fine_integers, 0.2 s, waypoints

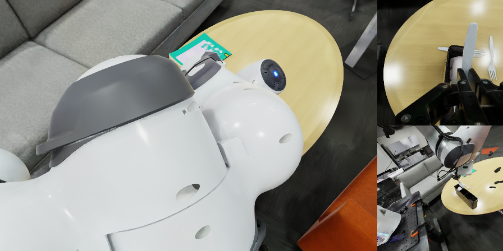R 561 52 256, 1 54 -84, 99 9 7, 10. Camera 149 -284 964, 40 39 -83, 68 -73 -1
56069,5167,25579,-18084,-20220,-6019,953

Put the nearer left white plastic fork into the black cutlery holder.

56921,1836,25009,-18079,-18258,-7033,0
